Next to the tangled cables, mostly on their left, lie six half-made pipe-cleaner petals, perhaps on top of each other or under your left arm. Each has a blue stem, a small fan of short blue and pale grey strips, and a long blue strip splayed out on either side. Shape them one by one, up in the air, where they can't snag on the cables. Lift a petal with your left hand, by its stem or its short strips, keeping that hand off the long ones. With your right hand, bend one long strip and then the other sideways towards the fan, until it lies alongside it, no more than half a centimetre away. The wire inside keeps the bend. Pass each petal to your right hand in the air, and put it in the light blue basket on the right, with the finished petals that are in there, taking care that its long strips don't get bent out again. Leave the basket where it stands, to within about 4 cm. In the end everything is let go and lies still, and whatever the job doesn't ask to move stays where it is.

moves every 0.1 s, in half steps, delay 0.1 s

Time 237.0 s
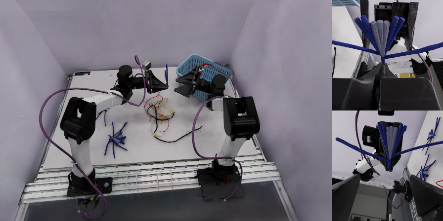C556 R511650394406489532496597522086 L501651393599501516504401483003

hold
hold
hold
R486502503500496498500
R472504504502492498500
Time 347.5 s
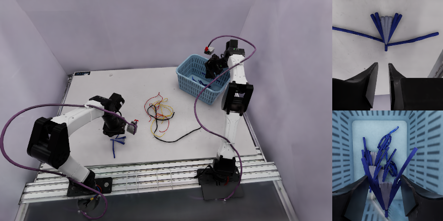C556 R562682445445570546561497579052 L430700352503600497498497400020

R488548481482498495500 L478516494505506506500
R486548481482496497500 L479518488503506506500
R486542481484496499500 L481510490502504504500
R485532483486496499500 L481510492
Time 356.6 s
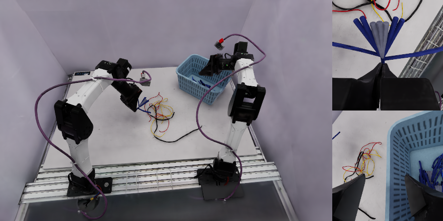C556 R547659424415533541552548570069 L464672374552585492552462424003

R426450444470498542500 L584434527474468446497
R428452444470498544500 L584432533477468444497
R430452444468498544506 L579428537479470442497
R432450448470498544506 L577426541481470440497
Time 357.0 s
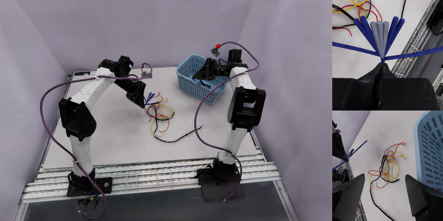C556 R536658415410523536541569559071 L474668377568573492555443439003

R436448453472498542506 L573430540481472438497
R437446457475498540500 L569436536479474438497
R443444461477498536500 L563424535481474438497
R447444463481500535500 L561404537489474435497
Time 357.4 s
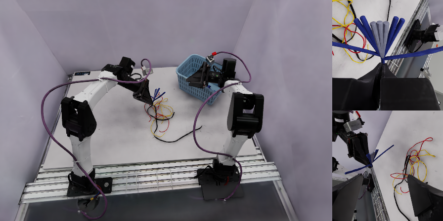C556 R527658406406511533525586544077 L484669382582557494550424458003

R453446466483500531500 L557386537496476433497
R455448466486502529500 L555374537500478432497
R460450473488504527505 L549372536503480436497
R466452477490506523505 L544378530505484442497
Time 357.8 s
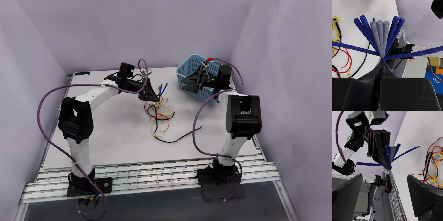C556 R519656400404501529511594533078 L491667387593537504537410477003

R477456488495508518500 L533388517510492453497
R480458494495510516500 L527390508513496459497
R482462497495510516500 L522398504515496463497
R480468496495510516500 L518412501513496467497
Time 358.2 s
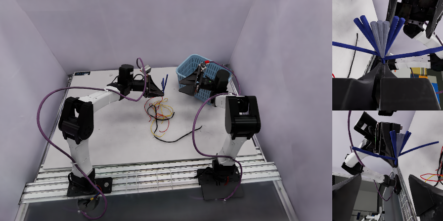C556 R516654396404496528504596528082 L496662392597521512522404484003

R484472501497510512500 L512424499512498475497
R486474503497510512500 L510430501512498477497
R488474503497510512500 L510436505512496479497
R486476501495510512500 L511446507510494479497
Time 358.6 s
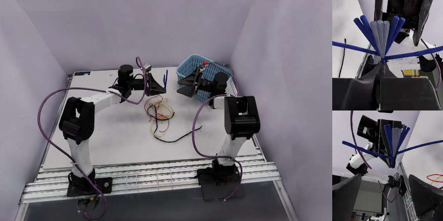C556 R514653394404494528501597525082 L499657392598512513514402486003

R486476501495510512500 L511454507508492481497
R490478505497510510500 L509464507509494485497
R493476507499510508500 L505472506509496489497
R497476510501510506500 L501476508511496493497
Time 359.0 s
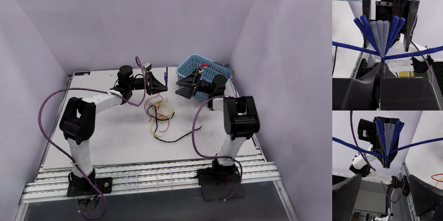C556 R512653392404492528498598522082 L500653392599505515507401487003

R497478512501510506500 L500480506510496495497
R497478512501510506500 L498480506510498495497
R497478512501510506500 L498480504510498495497
R497480510502510504500 L498482502510498497497
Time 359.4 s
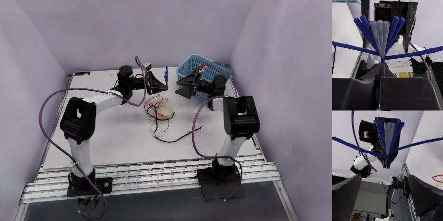C556 R512652393405491529498598522082 L501652392599503516505401486003

R498484506502506504500 L498486502508498499497
R500492504 L498490502
L498492500
R500506502 L498492500
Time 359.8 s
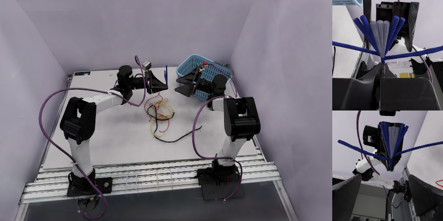C556 R512649394406489532496597523082 L501651393599502516505401484003

R500508502 L498492500
R500508500 L498492500
R500508500 L498492500
R500508500 L498492500
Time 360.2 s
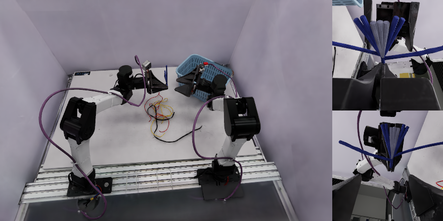C556 R512649394406488532496597523082 L501651393599502517505401484003

R500508500 L498492500
R500508500 L498492500
R500508500 L498492500
R500506500 L498492500
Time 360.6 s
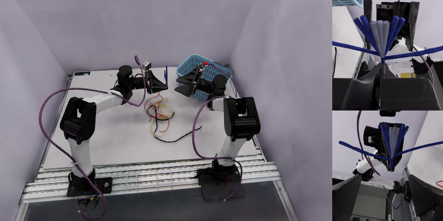C556 R512649394406488532496597523082 L501651393599502517505402483003

R500504500 L498492500
L498492500
L500492500
L500492498
L500492498
L500494500
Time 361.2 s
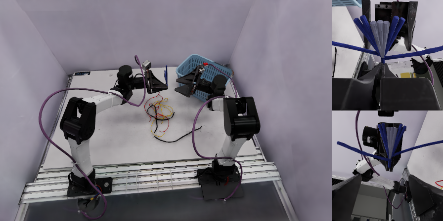C556 R512650394406489532496597523082 L501651393599502517505402483003

hold
hold
hold
hold
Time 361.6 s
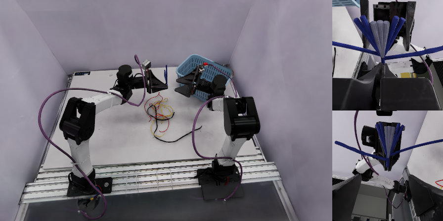C556 R512650394406489532496597523082 L501650392599502517505402482003

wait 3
R484502501500498500500
R470502501502496500500
R456502500
R450498502504496500500
R453492506
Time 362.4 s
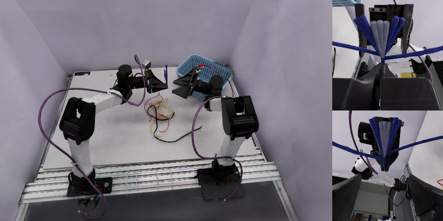C556 R508651392405490529495598521082 L501650393599502517505402482003

R455488510506504500500
R466484525492506497500
R475480536476508494500
R484478545465508491500
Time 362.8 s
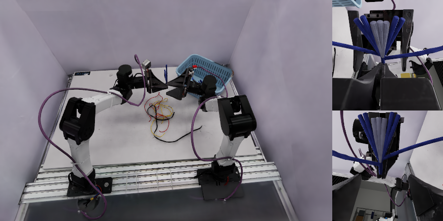C556 R500652391404491526495599517082 L501650393599502517505402482003

R490482545457508488500
R493482540453506488495
R493482534451504488495
R494486530451504488490
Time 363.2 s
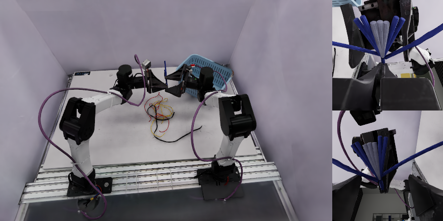C556 R499652398404502529500600494080 L501650393599502517505402482003

R494490528449504488494
R497494518463502491492
R497498510477502492500
R498502504486500495500
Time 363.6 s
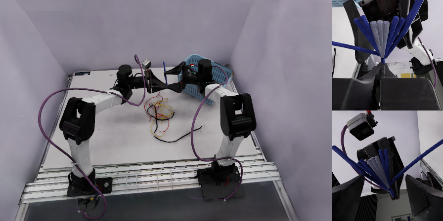C556 R498650401405512529504596473070 L501650393599502517505402482003

R498500504494500498500
R498492504
R498492504
R495488516518500501500
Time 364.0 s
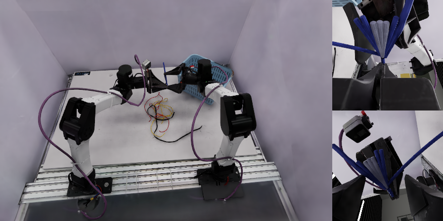C556 R498651401405515528505594468068 L501650393599502517505402483003

R494484528534500505500
R491480537548500508500
R493476542553502508500 L500500496
R495474534546502508500 L503500492
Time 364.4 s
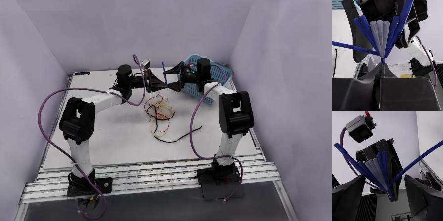C556 R497651404404511527504597477068 L500650394598502519505402483003

R497472532544504508495 L505500488500506498497
R500472530542506507495 L507500487500508498497
R500474528541506509500 L507500489
R500478522534504507500 L507500491
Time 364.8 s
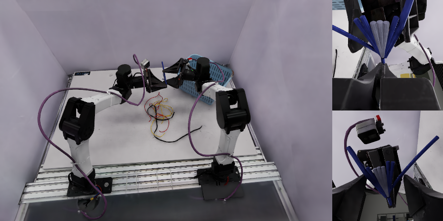C556 R496650408404503528501600494064 L500650394598502519505402483003

R500478522534504507494 L505502492
R500478522534504507494 L505502492
R500478524536506507500 L504502494
R502484520532506507500 L502502496
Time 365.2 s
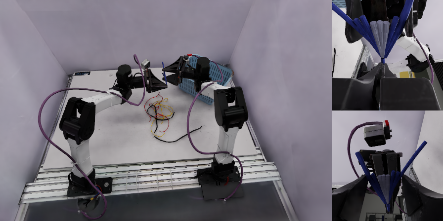C556 R495648410404497528499600507059 L500650393598501517504401483003

R503486516524506506495
R503488512516506503495
R503488510512506503500
R503492508508506503500
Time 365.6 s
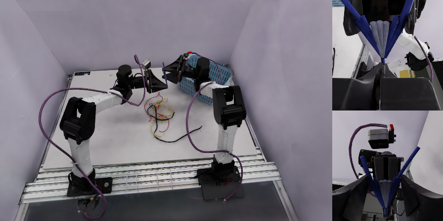C556 R495647412404493527497599516054 L500650393599501517504402483003

R505494508506506502500
R503494508506506502500 L500502504
R503496508504504502491 L500504504
R503498508502504500491 L498504504
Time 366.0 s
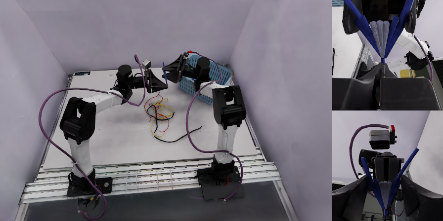C556 R495646412404492527497598518054 L501650393599500516503402482003

R503498508500504500493 L498504504
R503498506500504500494 L498504504
R501500506500504500494 L498504504
R501498506500504500494 L498504504
R502500504500502500504 L498504504
R501498506 L500504502
R500500504 L500504502
L500504502
L498504502
L498504502
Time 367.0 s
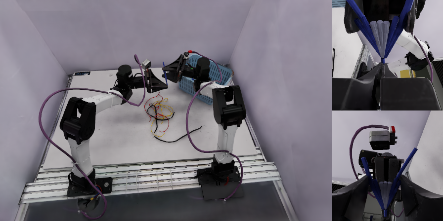C556 R495646412404491528497598519051 L501650393599500517503402482003

L500504500
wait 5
L498502498498500502518
L498502498498500502518
L498502498500500502516
R499500488500494500500
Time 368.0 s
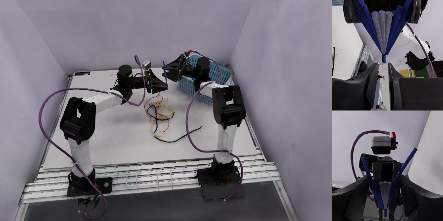C556 R495646415406491532497598519051 L501651392599502516504401484019

R499502482500490498500 L500494506
R499502482500490498500 L500494506
R499502482500490498500 L500494506
R527502492502492496500 L482494502502496498506
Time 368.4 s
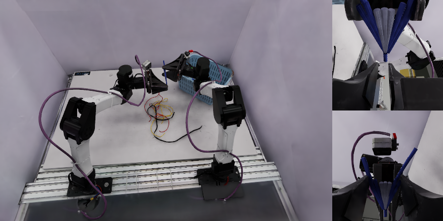C556 R495646414405491531497598519051 L501651392599502515505401484020

R556502503504496494500 L464494499502498498506
R557502509504498494500 L464494497502498498505
R571504520515500483500 L454484494504498496506
R568506524526498474500 L444470493508498495506
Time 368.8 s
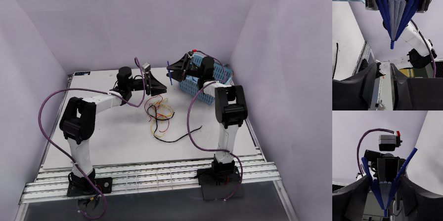C556 R502647415405493530499598520051 L499655392599504516506401487026

R551506516522496476500 L455464490510500495500
R551512514524496472500 L453462490510500495506
R555522515527498468500 L455468488508502495505
R561520519533498461500 L449474486508502497508
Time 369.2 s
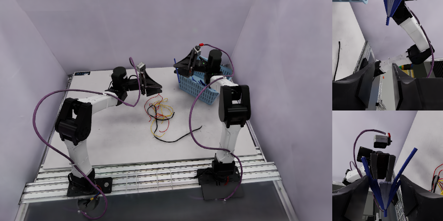C556 R510646419405499530508595531051 L494653392598504517506401486033

R570520522538498459500 L447476488508502497500
R571528520536498457500 L449474488508500497506
R569544516530496456500 L455474486508502497500
R567558514526496456500 L459476485508502497505
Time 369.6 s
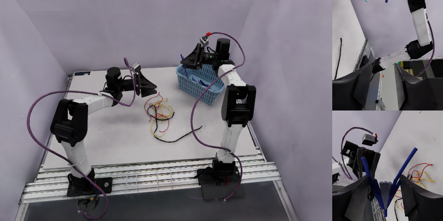C556 R521643425406511533528580553051 L487653391598503517506401487042

R567560512524496456500 L461476487508502497500
R569556512526498456500 L461480487508502497506
R571548512528498456500 L461478489508502497500
R573544512530498456500 L469478489508502497500
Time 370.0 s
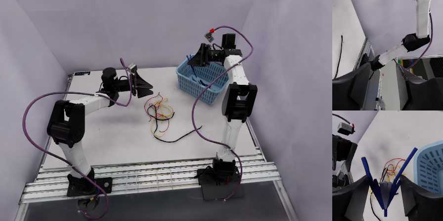C556 R531648430410525536543562566051 L482653390599503517505401486048

R573540514530498456500 L477478490508502497500
R573538516530500456500 L485478491506500497500
R573536518530500454500 L489480491506500497500
R571542520530498454500 L489480493506500499500
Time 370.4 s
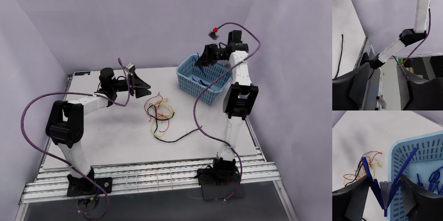C556 R542651434417536542554539575051 L480653390599503516505401485049

R572546524530498452500 L489478493506500499500
R564568525522498452500 L488480495
R558584527516498449500 L492488497
R541570519509498463500
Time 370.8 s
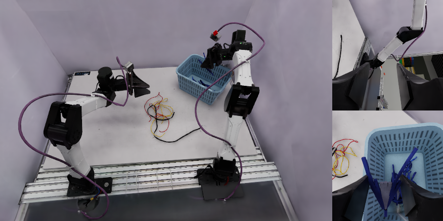C556 R552656439426547548560514579051 L479650389599501516504402482049

R523580514501498466500 L500506500
R509590509493498469500 L502508500
R504580502490498477500 L502506502
R492590501484498479500 L502504502
